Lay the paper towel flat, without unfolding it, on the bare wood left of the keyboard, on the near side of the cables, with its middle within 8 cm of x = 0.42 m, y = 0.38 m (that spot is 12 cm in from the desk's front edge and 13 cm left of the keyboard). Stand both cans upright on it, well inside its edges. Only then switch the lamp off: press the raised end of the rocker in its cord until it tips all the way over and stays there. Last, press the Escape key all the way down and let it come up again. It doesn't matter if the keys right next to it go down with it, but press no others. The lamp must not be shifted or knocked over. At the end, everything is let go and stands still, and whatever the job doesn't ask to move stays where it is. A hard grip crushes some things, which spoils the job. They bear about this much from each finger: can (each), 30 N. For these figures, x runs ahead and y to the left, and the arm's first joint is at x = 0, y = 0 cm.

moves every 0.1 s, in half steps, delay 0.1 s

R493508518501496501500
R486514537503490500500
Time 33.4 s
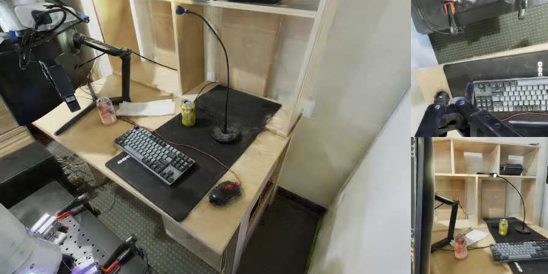C541 R421571361511599489436515575089e362499260

R476526564504484501500
R466534582506478503500
R465538586506476503500
R463540590504474504500
R463538593506474506500
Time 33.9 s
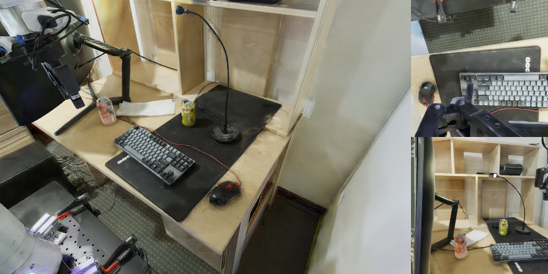C541 R417576372513599495429513569089e365495264

R462538598506474506500
R469526579504480504500
R467524583504478504500
R465526589506476506500
R460528599506474506500
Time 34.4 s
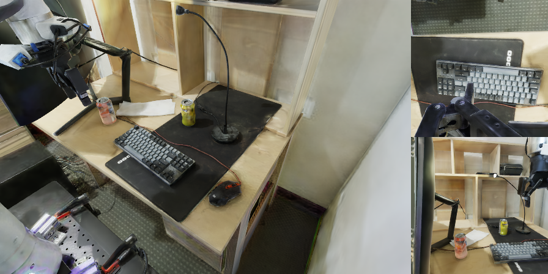C541 R413582384513599499421511560089e370490271

R467524581503480506500
R466526582503478506500
R465528589506476506500
R460532599506474506500
R467526581506478506500
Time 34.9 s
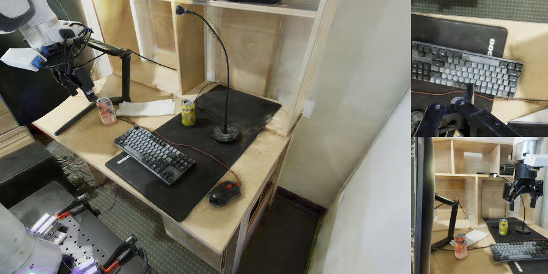C541 R407587397512599504414509550089e375486282

R467528583504478504500
R467528589504476504500
R463530599506474503500
R470526581506478503500
R472528585504478501500
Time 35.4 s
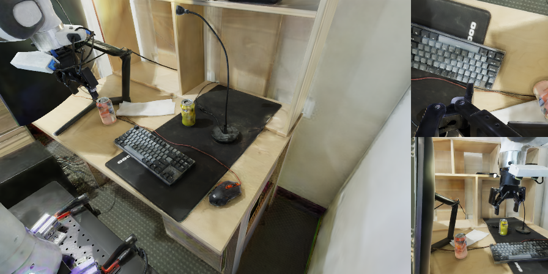C541 R402592410509599510408505539089e381483293

R472530588504476501500
R469532599507472501500
R473526583504478501500
R472530585504478501500
R470530592504476501500
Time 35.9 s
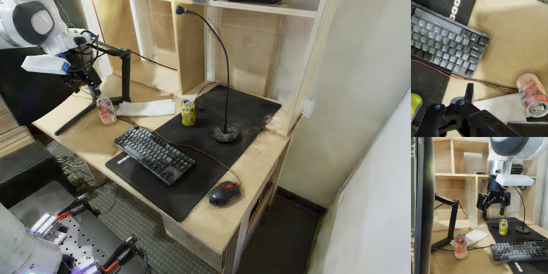C541 R397597423507599514404503528089e386483306

R466532602507472501500
R472528585506478503500
R470530586506478503500
R470532592507476501500
R466532602508472500500
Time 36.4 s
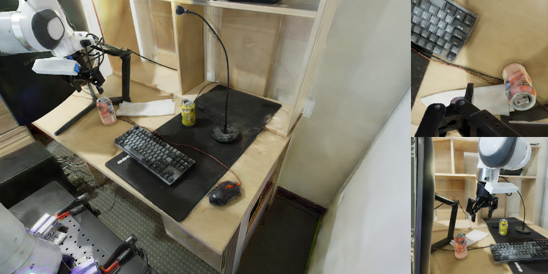C541 R392602436504598518401501516089e392485318

R469528585507478501500
R469532588506478503500
R472536588506478503500
R472534590507478501500
R476530578506482500500
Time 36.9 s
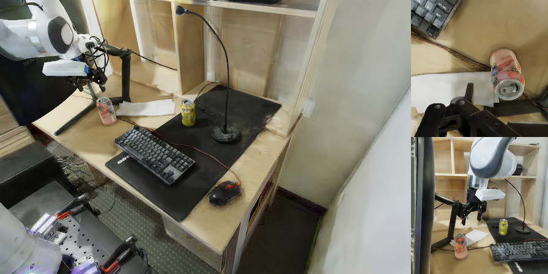C541 R387608448501598521400500504089e397489330

R480534565506486500500
R487534555504488499500
R493532547504490499500
R496528541504492499500
R497524537504494499500
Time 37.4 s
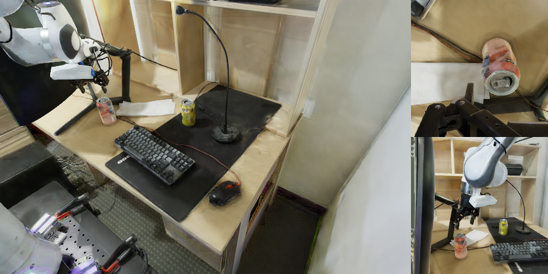C541 R384614456499597523400499497089e400493339

R499516533504496499500
R500514528
R500514525
R500516525
R500518525
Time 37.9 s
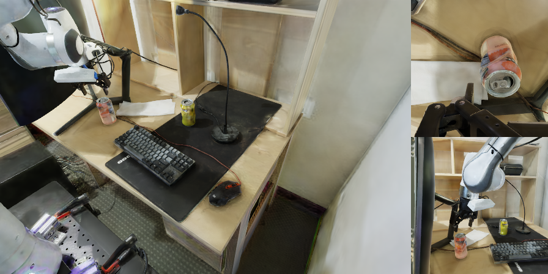C541 R383618458498597523400499496089e401496343

R501514524
R501508521
R503502520
R501500518
R501498518
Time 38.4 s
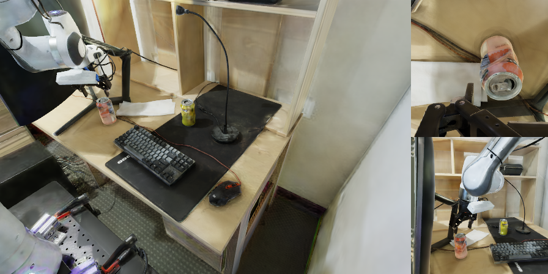C541 R383620459498597523400499495089e402497345

R501498518
R500500514
R499502510
R500502506
hold
